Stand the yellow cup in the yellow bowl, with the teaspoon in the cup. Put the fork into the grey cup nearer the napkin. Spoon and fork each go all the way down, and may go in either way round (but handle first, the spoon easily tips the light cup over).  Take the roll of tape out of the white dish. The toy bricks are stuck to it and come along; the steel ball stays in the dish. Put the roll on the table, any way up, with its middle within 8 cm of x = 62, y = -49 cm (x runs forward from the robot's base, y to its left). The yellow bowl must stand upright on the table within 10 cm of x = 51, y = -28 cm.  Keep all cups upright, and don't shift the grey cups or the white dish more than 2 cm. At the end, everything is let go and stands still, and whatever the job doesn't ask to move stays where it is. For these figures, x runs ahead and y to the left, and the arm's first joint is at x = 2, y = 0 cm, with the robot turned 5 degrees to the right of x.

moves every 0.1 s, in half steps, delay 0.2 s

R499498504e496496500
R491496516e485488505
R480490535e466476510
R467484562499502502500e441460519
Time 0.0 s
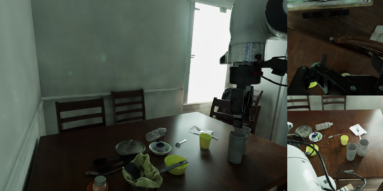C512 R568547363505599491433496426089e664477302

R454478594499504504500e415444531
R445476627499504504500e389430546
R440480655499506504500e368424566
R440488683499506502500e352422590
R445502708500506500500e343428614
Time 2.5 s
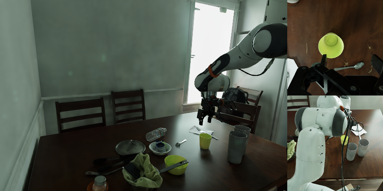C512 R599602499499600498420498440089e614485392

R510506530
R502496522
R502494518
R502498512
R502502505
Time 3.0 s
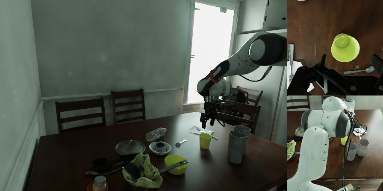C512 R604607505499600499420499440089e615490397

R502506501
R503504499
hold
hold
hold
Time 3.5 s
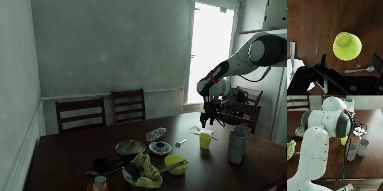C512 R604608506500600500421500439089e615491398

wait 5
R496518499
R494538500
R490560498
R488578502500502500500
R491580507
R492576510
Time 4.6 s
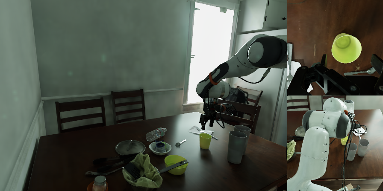C512 R604612505500600499421499439089e615493399

R493566512
R495558513
R495546513
R495538513
R495524513
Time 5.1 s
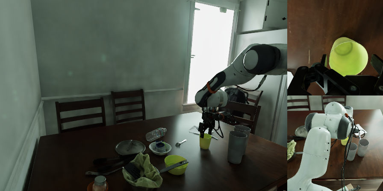C512 R603625504500600498421498439089e615499403

R495514513
R496506511504504500460
R496504511504504500460
R496504509504504500460
R496506509503504499460
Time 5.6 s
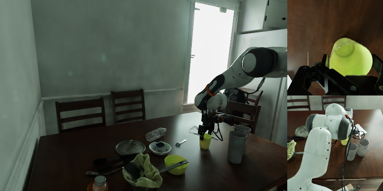C512 R603628505500600498421498439082e615501405

R498506506503504499460
R499506504503504499460
R499506504
R500506500
R501506498
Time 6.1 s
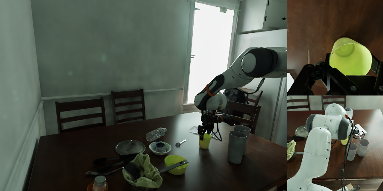C512 R602628506499600500420499440077e614501405

R503506499
R503480499
R503452497
R500408494
R498364488
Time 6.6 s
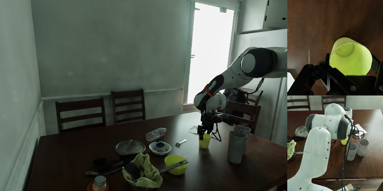C512 R602627506500600500420500440077e614500404

R482356465
R468366440
R452406414492498499490
R445440396492498499490
R441466388492498499490
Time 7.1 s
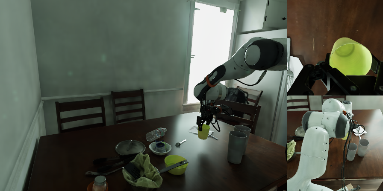C512 R599611508499600503420502440077e613493399

R443474389492500499490
R445476394
R446472399
R447470401
R444470402
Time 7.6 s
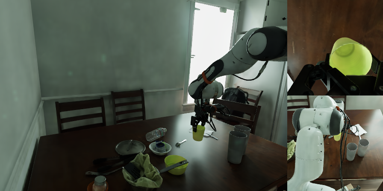C512 R585609494500600500420500440077e609486392

R446470403
R446470403
R448470404
R448470404
R450470405
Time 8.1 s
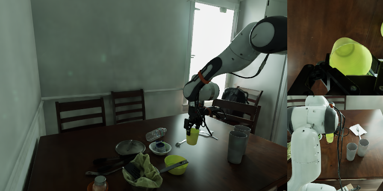C512 R572609481499600499419499441077e605481386

R450470405
R452472405
R451472407
R453476408
R453478412
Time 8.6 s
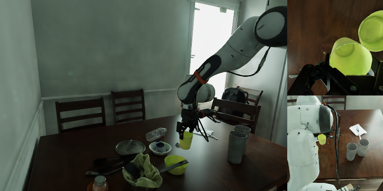C512 R559609468499600499419498441077e602477380

R474478431
R480484438
R487488445
R488490448
R491488453
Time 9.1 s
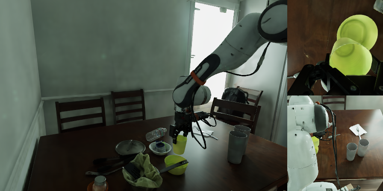C512 R548610457499600499419498441077e600475375

R493488458
R497488464
R502488468
R503488471
R502490473
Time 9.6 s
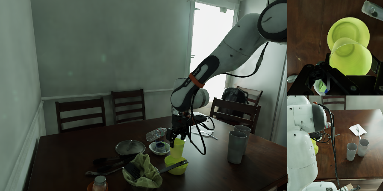C512 R544612451499600499419498441077e598475374

R500492472
R500492472
R503490477
R507488481
R510486485
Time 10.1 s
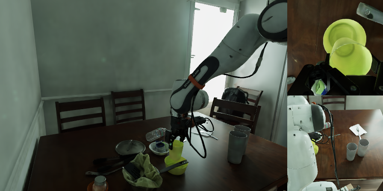C512 R543613449499600499419498441077e598475374

R510486487
R510486487
R510484487
R509484488
R509484493
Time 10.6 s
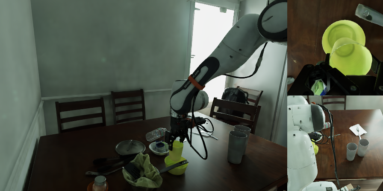C512 R543613448500600499420499440077e597475374

R508488497
R505494498
hold
hold
R498504499
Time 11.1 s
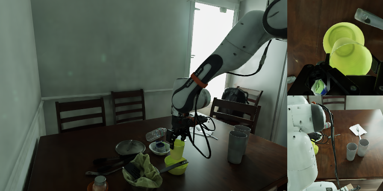C512 R544611447500600500420500440077e599473372

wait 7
R497502503
R497502503
R497502503
R496522505
R494542509
R492562510
R490576515
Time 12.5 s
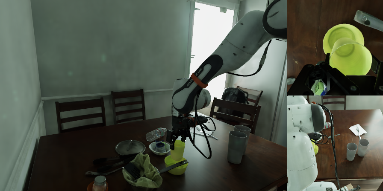C512 R544612446500600499420499440077e599474372

R489574517
R489568517
R489552517506500502490
R491536516507500503490
R491520516507500503490
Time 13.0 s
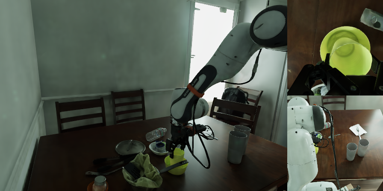C512 R544624446501600497420499440077e595479378

R492508514506500502490
R493504512506500502514
R496504511506500500513
R496504511506500500512
R496504509506502502507
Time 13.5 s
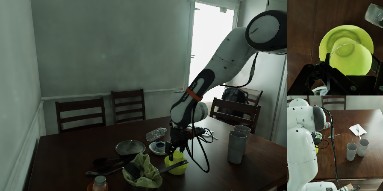C512 R543627447501600497420499440079e594481380

R497504507
R500504506
hold
hold
hold
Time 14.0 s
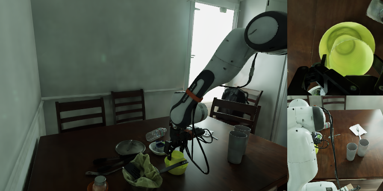C512 R543628448500600499420500440089e594481380

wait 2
R501472496
R502444494
R505402498
R512366496498502499500
R525372514499510497495
R536392534501518498495
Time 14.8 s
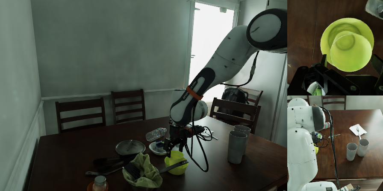C512 R542622450499600501420500440089e595480379

R544434552500526500491
R547468566500528500495
R544490573500530500491
R537498579498530499495
R531504584497530501491
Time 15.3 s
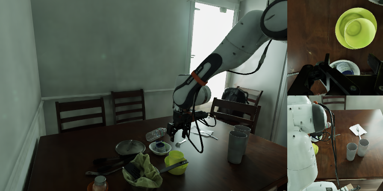C512 R548607460499600506413503451078e599474374

R528506587499530502500
R527506588499532502492
R527504588499532502495
R527504588499532502491
R526504590499530502495
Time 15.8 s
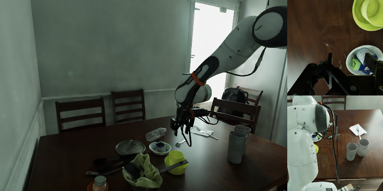C512 R555606476500599511405504468067e599478379

R526504590499530502491
R528506591499532502495
R528506591499532504491
R528508591499532504495
R528508593499530504491
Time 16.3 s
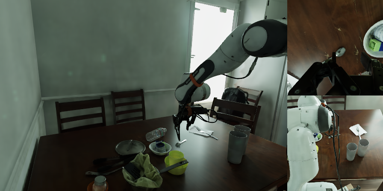C512 R562606493502599515401504488054e598484386

R528508593499530504495
R526518592499532504491
R524528591499532502500
R522548584501530503495
R519562576500528504500
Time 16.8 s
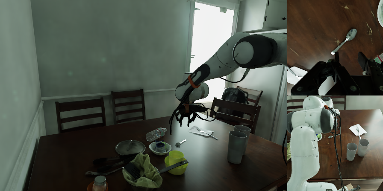C512 R568606509504598518400503508042e597493394

R511554554499520504500
R507556542497518503500
R504550534499516504500
R502548529499514504500
R503542525499510504500
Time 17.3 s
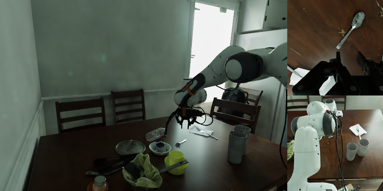C512 R572615520507598520403502522039e596504401

R502536522499508504500
R503532520499508504500
R502526518498508506500
R502524516498506506500
R503524514498506506500
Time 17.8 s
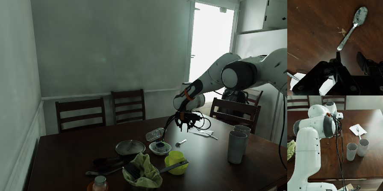C512 R572622523508598520404502528039e595511404

R503524514499506504500
R503522514499506504500
R502518512499504504500
R503512510
R501508509
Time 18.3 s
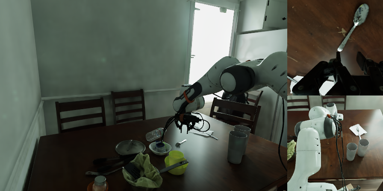C512 R573625524508598521405502530039e594514405

R501506507
R501506507
R502506505
R503506503
R502504501
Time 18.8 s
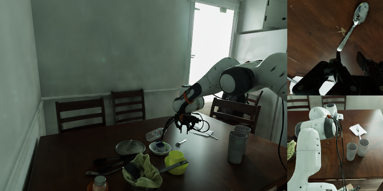C512 R573626525508597521405501531039e594515405

hold
R497500497
R495500496
R496500494
R498500495
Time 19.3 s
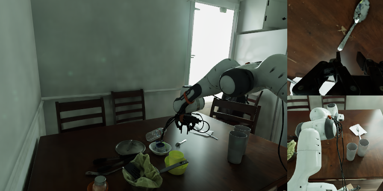C512 R573626526507598521405500532039e595516406

hold
hold
hold
hold
hold
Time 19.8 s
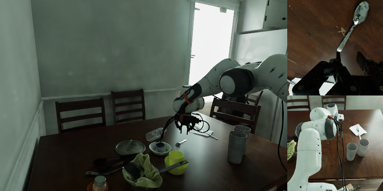C512 R573627526507598520405500531039e595517406

hold
R500502500495512502500
R500508500491524505500
R499514504489536506500
R499520508488544508500
R500526511488548508500
R500530515489552506500
R500546515491544505500
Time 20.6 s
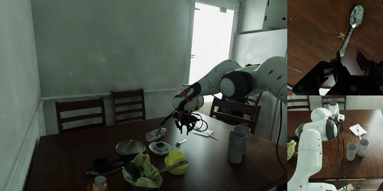C512 R573627524505599511411500546039e596520407

R500554517495536502500
R498552516497524501500
R496550516500516500500
R497544514503510499500
R496536511503508499500
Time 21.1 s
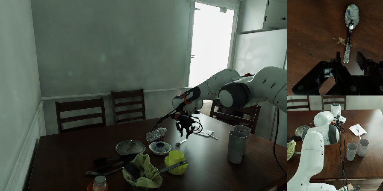C512 R573634524503600503422500563039e598530410

R496528511503508499500
R496524511503508499500
R498522510503506499500
R499522508503506499500
R500522506503506499500
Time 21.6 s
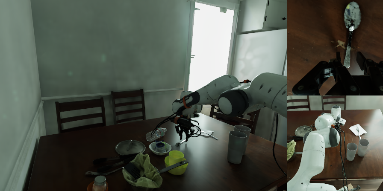C512 R573640525503600503423500564039e598536411

R498522506503506499500
R497516507503506499500
R498516506503506499500
R499516504503506499500
R499516504501506498500
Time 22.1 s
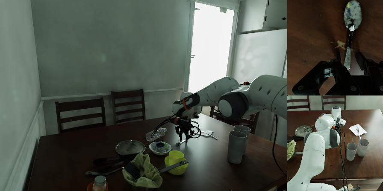C512 R573641525502600503423500564039e599539411

R499516504501506498500
R499516504503506499500
R499516504503504497500
R499516502
R499516502503504497495
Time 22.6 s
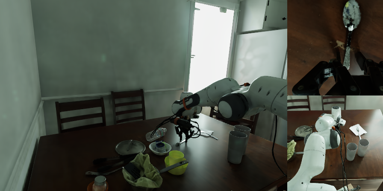C512 R573641525502600503424500565039e599540411

R499516502503502497495
R500516500
R500516500
R500516500
R500516500501500496466
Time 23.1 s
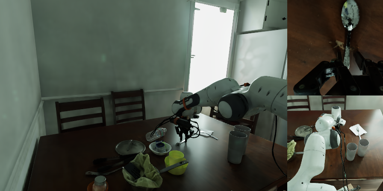C512 R573641525502600503425500566034e599540411

R500516500501500496466
R500516500501500498469
R501512498501500498479e496498499
R500500500500500500489
R500500500500500500490
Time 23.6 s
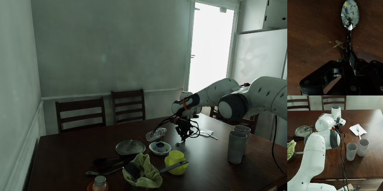C512 R573641526503600503425500567011e599540411

R500500500500500500490
R500500500500500500490
R500482500
R503466499501498498490
R497420490506492500490
R492374482512484503490
R487352458517470505490
R484346431519460506490
R495384421511468504490
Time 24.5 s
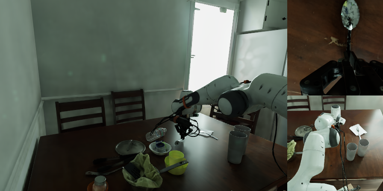C512 R571636528501600509423495564011e598534410

R502420391507466505490
R505440386513460505490
R496434391520454508490
R491420389524450510490
R487408387525448512490
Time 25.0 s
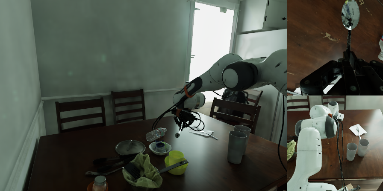C512 R566620524494597522412484546011e597510404

R489404386525448512490
R493404387526448510490
R496406391529448509490
R495410393529448507490
R495416393532448506490
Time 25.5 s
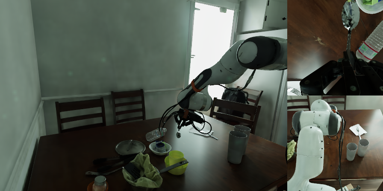C512 R560610513476591534406470515011e605493397

R497424395533448504490
R497434395533448503490
R498444398534448501490
R495454399535448499490
R490470401537448500490
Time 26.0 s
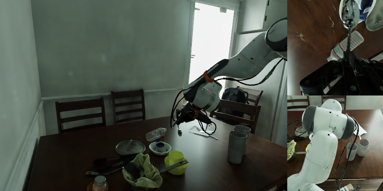C512 R554598500456580541410460481011e624485393

R483482403536448501490
R477492402538448502490
R470496402537446504490
R466500401537446504490
R463504399538446507490
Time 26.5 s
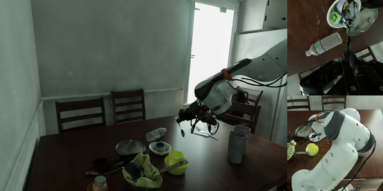C512 R551591488440569541422462450011e648488392

R460506396538446507490
R459506393538446509490
R457504392538446509490
R456502390538446509490
R453504386538444509490
